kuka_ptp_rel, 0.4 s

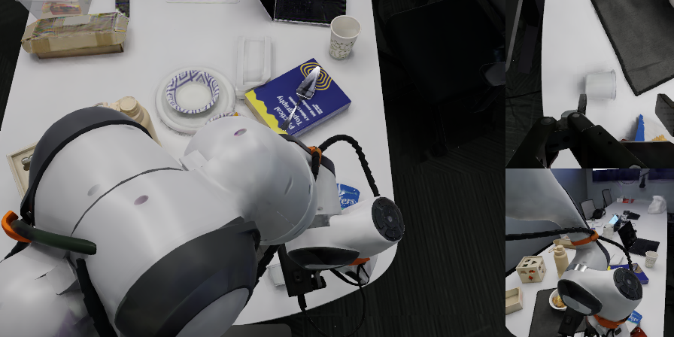R joints -34 19 -19 -141 35 139 -8, 259 -295 138, 6 36 -93, 97 20 14, 68. Camera 12 -212 1087, 45 -1 -90, -2 -100 0

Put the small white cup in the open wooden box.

PTP_REL {A1 -0.35, A2 0.45, A3 -0.04, A4 0.64, A5 -0.07, A6 -0.46, A7 -0.06}
GRIP(68.4)
